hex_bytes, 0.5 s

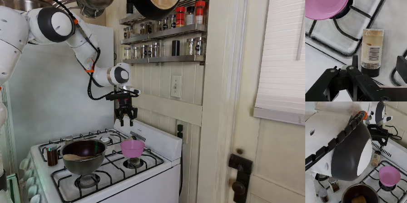R -139 314 973, 9 98 -18, -90 15 40, 57. Camera 463, 0 18 98, 100 -2 0

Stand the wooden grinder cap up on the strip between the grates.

6D2872AF08F6A8588355D
